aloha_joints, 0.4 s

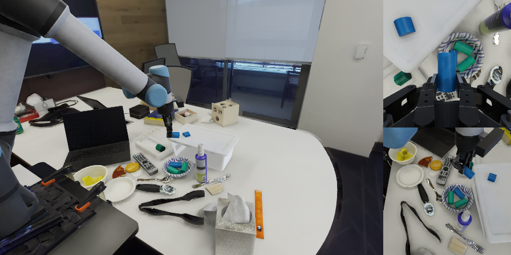R joints -203 -61 107 -139 -91 22, 597 -114 201, 4 -5 -100, -71 -70 1, 27. Camera -47 -660 653, 74 49 -46, 53 -85 -4
[-3.542, -1.056, 1.862, -2.430, -1.595, 0.388, 0.32]

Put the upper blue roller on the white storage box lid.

[-3.539, -0.939, 1.701, -2.432, -1.614, 0.390, 0.00]
